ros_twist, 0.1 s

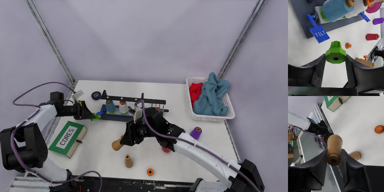R 182 45 218, 11 88 -46, 65 -41 -64, 32. L 350 269 127, 43 -72 -54, -30 -68 66, 47. Camera -73 -54 849, 63 3 -77, 5 -100 0

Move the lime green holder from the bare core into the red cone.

right_twist: {linear: {x: -0.027, y: -0.011, z: 0.011}, angular: {x: -0.63, y: -0.32, z: 0.15}}
right_gripper: {position: 0.000}
left_twist: {linear: {x: 0.000, y: 0.000, z: 0.000}, angular: {x: 0.00, y: 0.00, z: 0.00}}
left_gripper: {position: 0.004}
